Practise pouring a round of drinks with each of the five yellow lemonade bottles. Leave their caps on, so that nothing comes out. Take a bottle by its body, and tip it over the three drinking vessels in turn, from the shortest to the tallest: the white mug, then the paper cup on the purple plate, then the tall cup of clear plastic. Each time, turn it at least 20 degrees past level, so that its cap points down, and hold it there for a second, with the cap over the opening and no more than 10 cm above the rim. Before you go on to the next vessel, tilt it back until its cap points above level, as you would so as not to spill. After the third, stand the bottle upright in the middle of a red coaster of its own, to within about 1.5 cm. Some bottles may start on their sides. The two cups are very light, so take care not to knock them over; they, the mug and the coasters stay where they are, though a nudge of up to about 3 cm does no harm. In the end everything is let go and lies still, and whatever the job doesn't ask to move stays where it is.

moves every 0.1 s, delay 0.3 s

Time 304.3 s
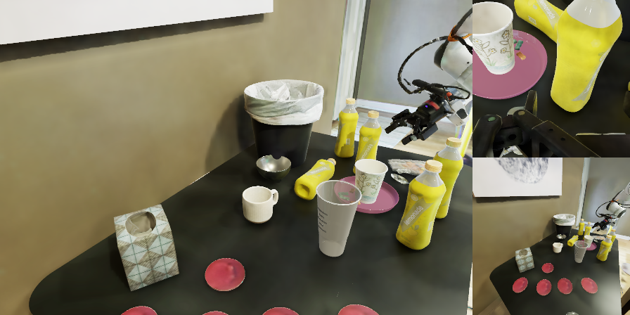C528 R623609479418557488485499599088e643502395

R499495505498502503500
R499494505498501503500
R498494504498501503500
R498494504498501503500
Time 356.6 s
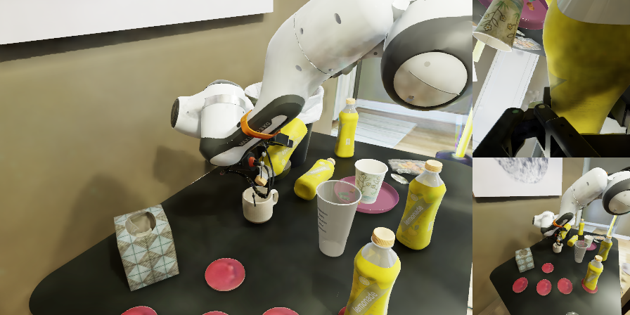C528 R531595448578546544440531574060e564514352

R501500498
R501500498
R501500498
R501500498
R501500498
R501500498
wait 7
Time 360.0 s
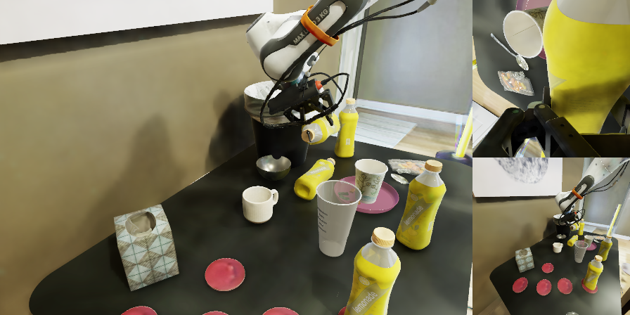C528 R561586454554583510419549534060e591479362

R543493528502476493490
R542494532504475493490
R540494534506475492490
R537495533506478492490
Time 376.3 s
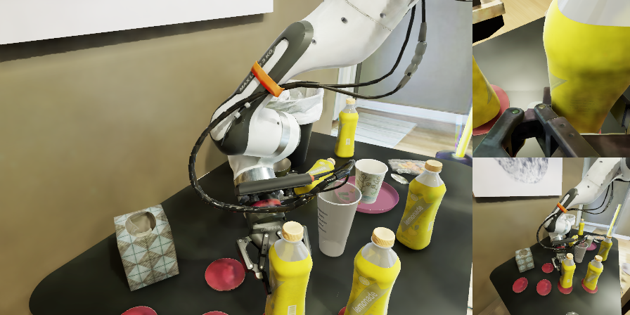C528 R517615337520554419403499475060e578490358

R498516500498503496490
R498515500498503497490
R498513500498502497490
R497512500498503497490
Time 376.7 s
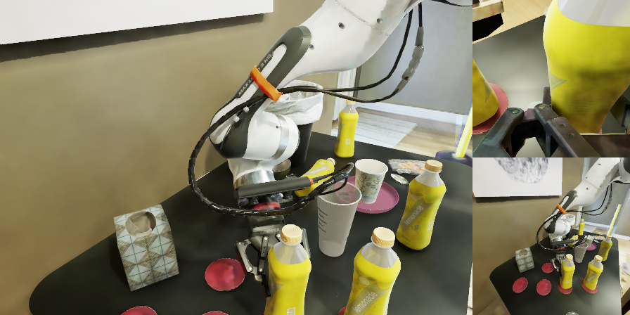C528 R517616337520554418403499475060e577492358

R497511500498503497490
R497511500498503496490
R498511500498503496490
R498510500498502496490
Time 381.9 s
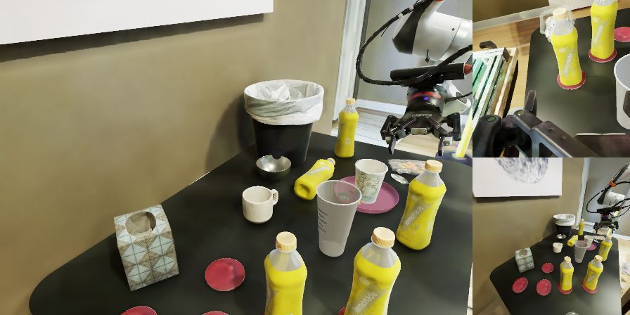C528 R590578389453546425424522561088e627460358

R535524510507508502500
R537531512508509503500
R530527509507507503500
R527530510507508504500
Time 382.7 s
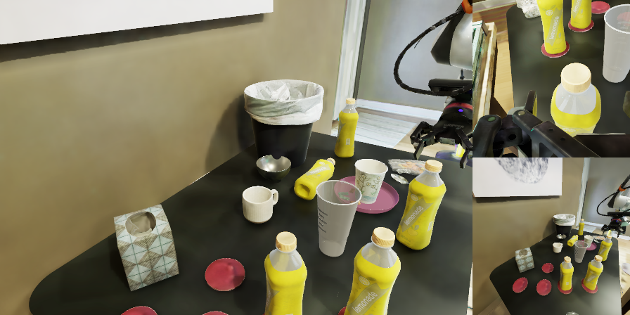C528 R609589397439552440436513576088e633463363

R517528509506505503500
R515526510506504503500
R514523508505503502500
R513520507505503502500
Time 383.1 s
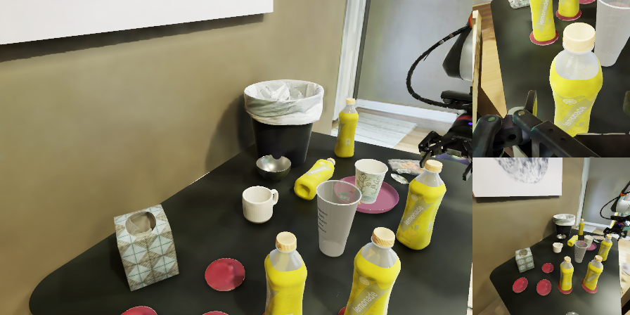C528 R614597400433552447442508581088e634466369

R511517506504502501500
R510515506504502501500
R510514505504502501500
R510514505504502501500
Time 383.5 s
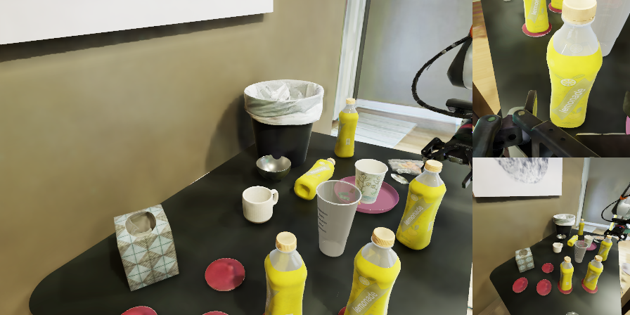C528 R617603401430552451445505584088e635470373

R510514504504501501500
R509512504504501501500
R507509503504500501500
R506507502503500501500
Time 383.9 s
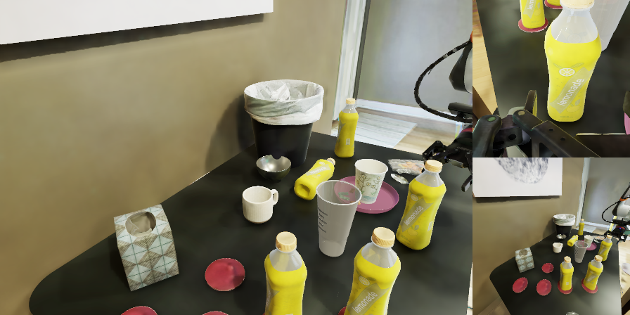C528 R618605403428552453447503585088e635471375

R505506502503500500500
R505505501503500500500
R505505501503500500500
R504504501
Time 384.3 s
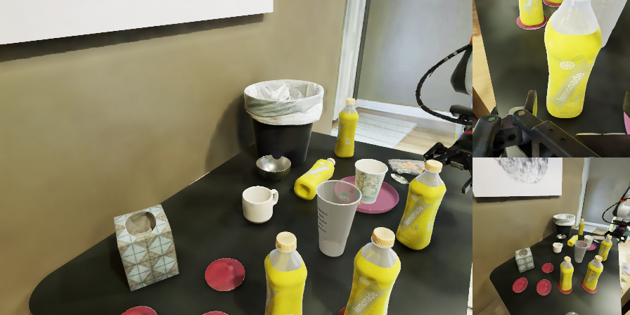C528 R619607403428552454448502585088e636472376

R503503500
R501502499
hold
hold
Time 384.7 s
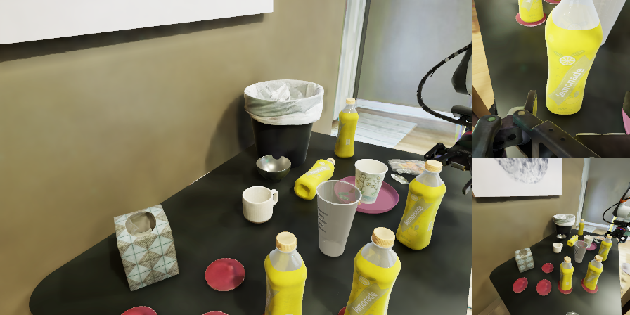C528 R620608404428552455448501585088e636473376

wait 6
R488507493
R477514487
R471518483
R468522479
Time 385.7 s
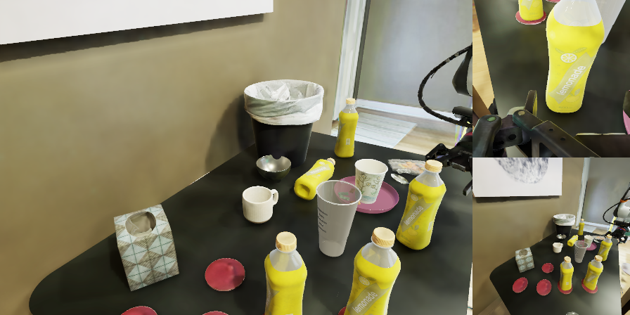C528 R620608403427553456448500585088e636473376

R468523478
R473521481
R477519484
R483514489
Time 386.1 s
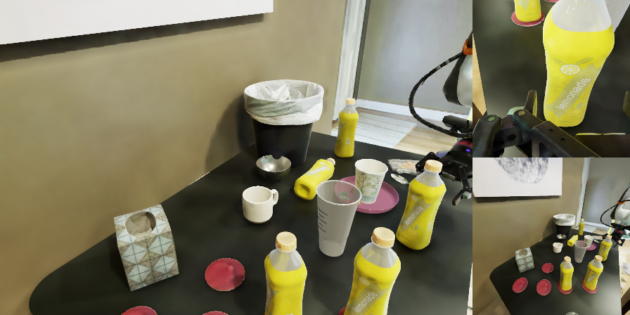C528 R612613399427553456448500586088e634473377

R488511492
R491508495
R493506496
R496504498
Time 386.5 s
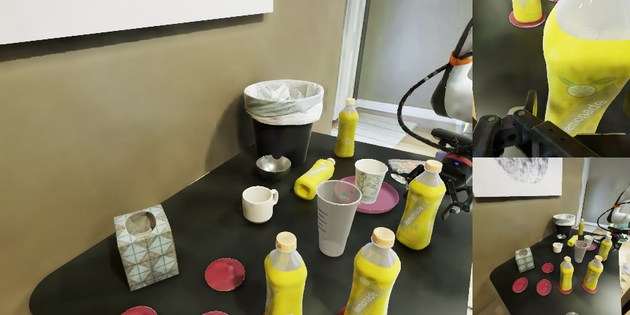C528 R604619394428553455448500585088e630475378

R498503499
R499502500500500500460
R500502500500500500460
R500502500500500500460
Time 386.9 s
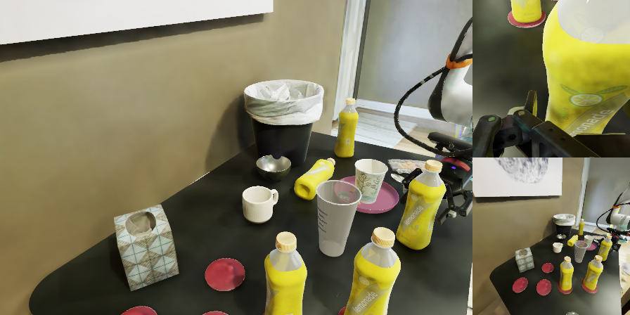C528 R602620393427553456448500585088e629476378

R500502500500499500460
R500501500500499500460
R500501500500499500460
R500501500500499500460
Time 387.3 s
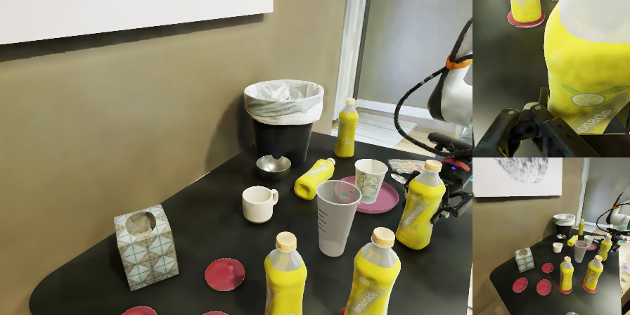C528 R602620393427553456448500585063e629476378

R500501500500499500460
hold
hold
hold
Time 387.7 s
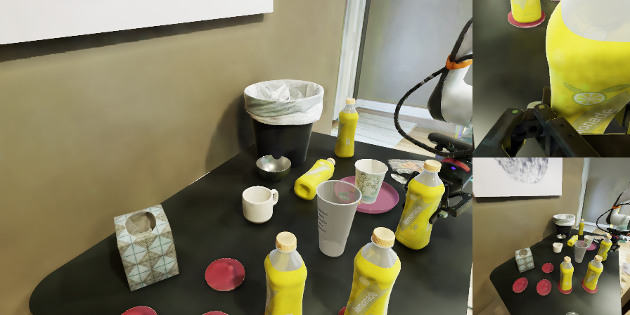C528 R602620393427553456448500585061e629475377

hold
R497481502501500495490
R493461504501501491490
R484447511502503483490
R476434515503505477490
R471432516504505474490
R469435514505506473490
R471445512505506473490
R474454511506507473490
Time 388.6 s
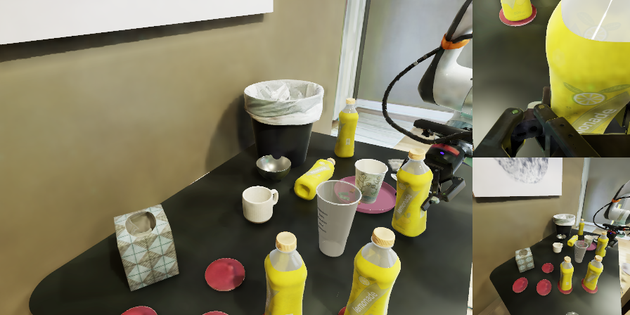C528 R597613398436565458450506587061e627467367

R475464512507507473490
R476469513507507474490
R475474514508507474490
R475477516509507474490
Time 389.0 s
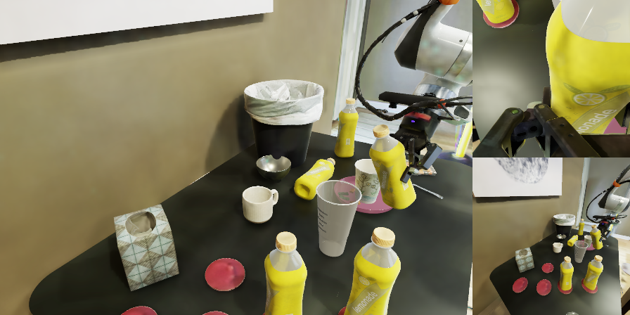C528 R587599404455582466457514589061e627456348

R474480519509508474490
R473483521510508474490
R473486522510508474490
R473490523511508474490
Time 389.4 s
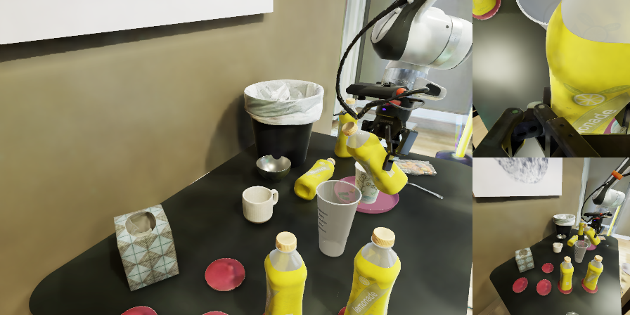C528 R578594408477594475466517592061e626453341

R472495524511508474490
R472499524510509473490
R472501524510509472490
R471502526510510472490
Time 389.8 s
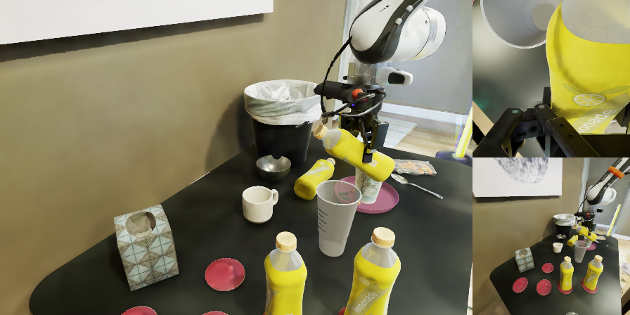C528 R569590412500599487475513596061e621454341

R469502529511510471490
R468501531512510471490
R471501532510507470490
R475501532508504469490
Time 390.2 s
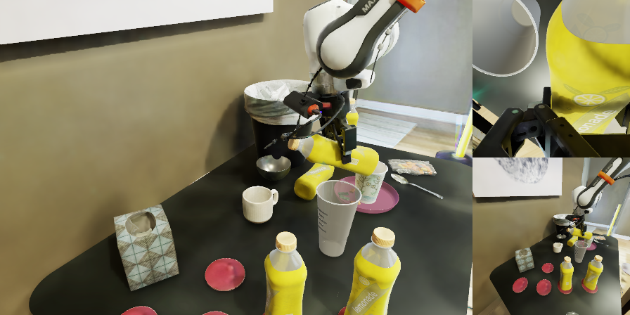C528 R560591415523597495485508598061e610459345

R479501531506503468490
R482501530506502469490
R488499527506502475490
R490497525506502477490
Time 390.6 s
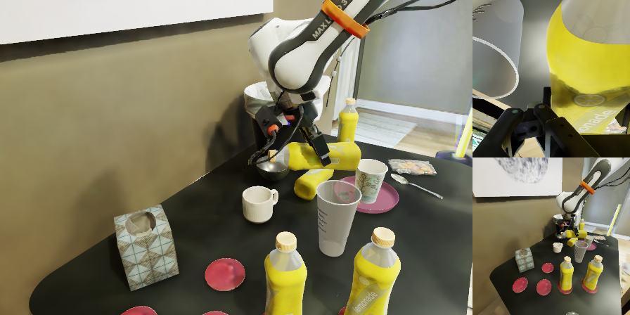C528 R550593418547588501491505599061e594469350

R493494523505502478490
R494491521505502479490
R494490519505501483490
R494491517505501483490
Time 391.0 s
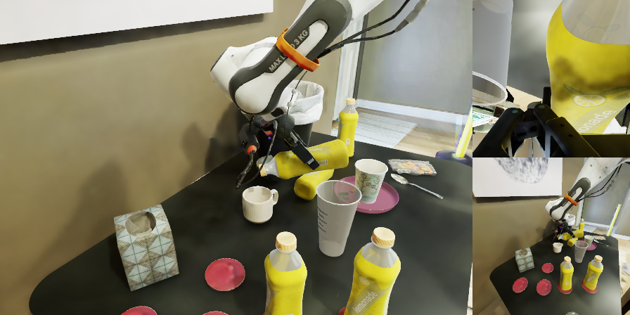C528 R546597421566575502492505600061e581484354

R495490516505501483490
R495490515505501481490
R495491515505500482490
R497491514504499486490
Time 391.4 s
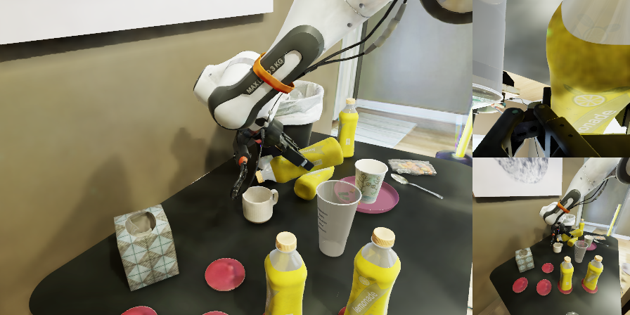C528 R543598423576565502493505600061e573496356

R499490514503499490490
R501486513503500493490
R503482513502500495490
R504481512502500496490
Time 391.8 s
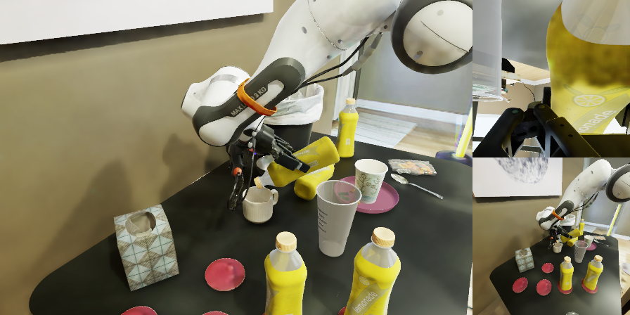C528 R541599423583555503494503600061e568507357

R505482510502500496490
R504486508502500496490
R503492505
R502498502
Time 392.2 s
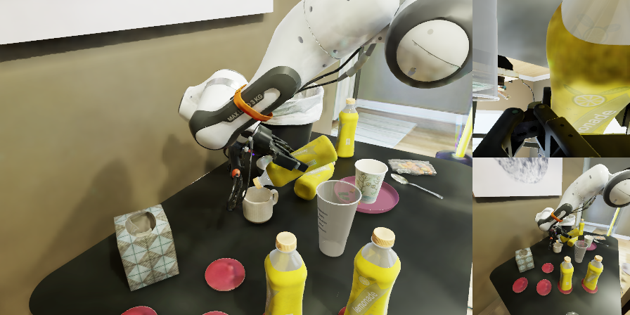C528 R541598425584553504494502600061e567511357

hold
hold
hold
hold
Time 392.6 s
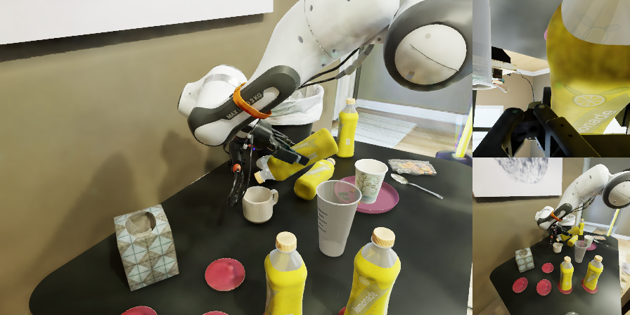C528 R542595427586551505494501600061e567512357

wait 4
R504497499499500509490
R508495499499500517490
R514493498498501525490
R522490493497502530490
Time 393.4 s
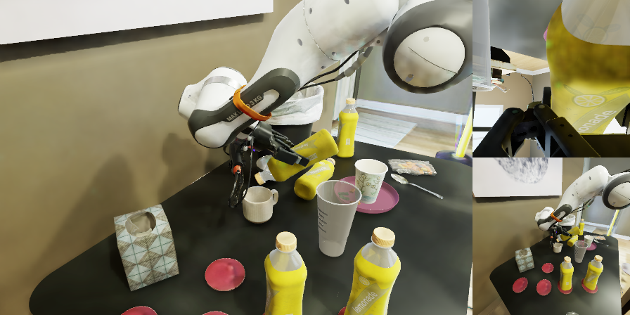C528 R542596427586551505493501600061e568511357

R527490486496504532490
R530491479495504533490
R532493474495503533490
R532495471495502533490
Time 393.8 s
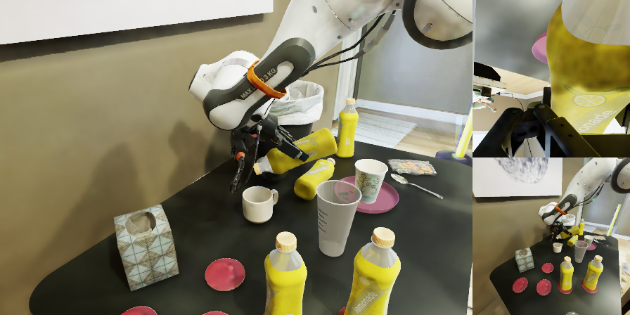C528 R543595432575566508491499600061e573497357

R538494470495505528490
R544491471494507522490
R547489473493509518490
R533492478495507513490
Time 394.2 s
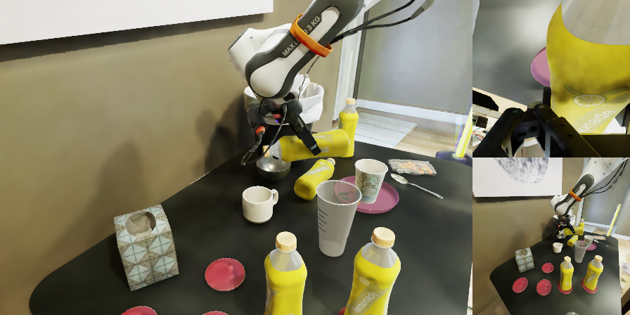C528 R551593433554584505492499600061e588477355

R532494481494509512490
R533495483493510512490
R538496485492512512490
R533496488494511511490
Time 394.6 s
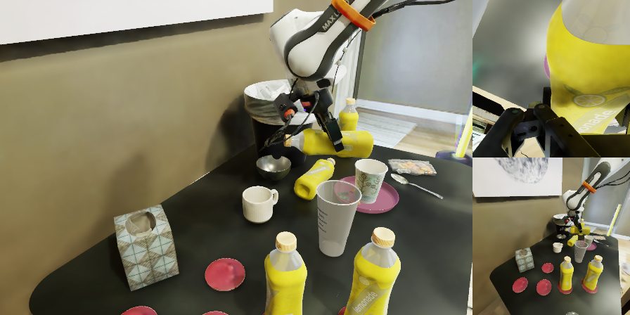C528 R564590430543590497499504600061e601466353

R535495489494512510490
R535495488493513509490
R539494487491514508490
R532494488492512507490
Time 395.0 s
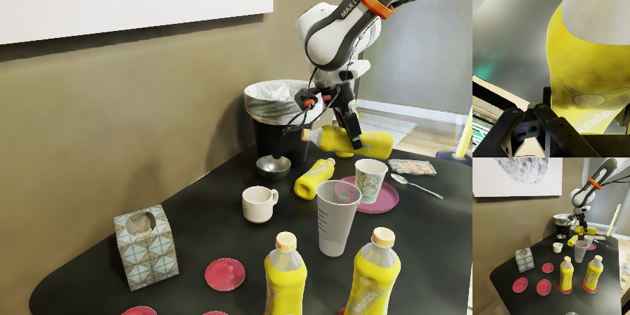C528 R576589429537592486507512599061e607463353

R534493488491513505490
R535493487491513503490
R538493486490514502490
R530493488492512502490
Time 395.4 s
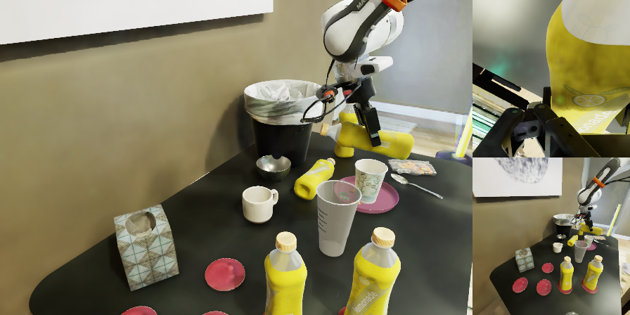C528 R588589429531592475517520596061e612462354

R531494490492512502490
R532495492493512500490
R533495493493512500490
R528496495494511500490
